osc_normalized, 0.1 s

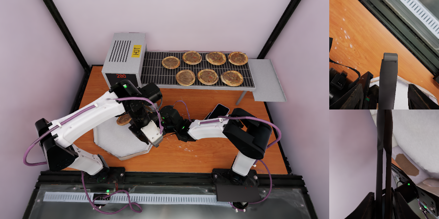R 172 135 139, 1 93 -36, -35 -33 -88, 17. L 107 68 221, -27 -29 -92, -70 71 -2, 46. Camera -147 1 851, 52 2 -85, 2 -100 -2

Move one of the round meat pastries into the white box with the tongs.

[0.000, 0.002, -0.001, 0.005, 0.001, 0.002, 0.74, -0.004, -0.004, -0.018, 0.000, 0.000, 0.000, 0.00]
